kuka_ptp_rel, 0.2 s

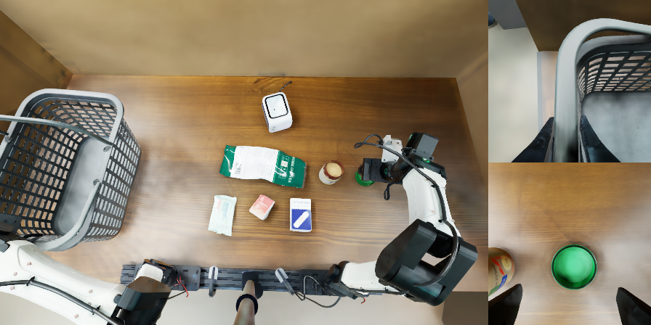R joints -26 96 64 -41 -7 -22, 333 -392 96, 33 -2 -94, -6 -100 0, 89. L joints 68 69 82 -61 -14 -11, 78 557 318, 3 69 -73, 99 -10 -5, 20. Camera 55 7 898, 35 2 -94, 3 -100 -1

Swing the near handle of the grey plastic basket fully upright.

R: GRIP(89.5)
L: PTP_REL {A1 -3.62, A2 2.44, A3 4.64, A4 -3.71, A5 -5.71, A6 0.16}
L: GRIP(16.9)
